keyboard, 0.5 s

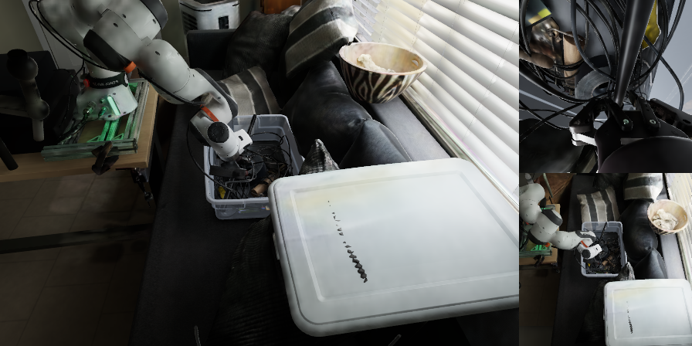R -91 856 1040, 11 83 54, -98 -1 21, 45. Camera 624, 0 66 75, 100 0 0

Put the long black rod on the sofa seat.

> x40
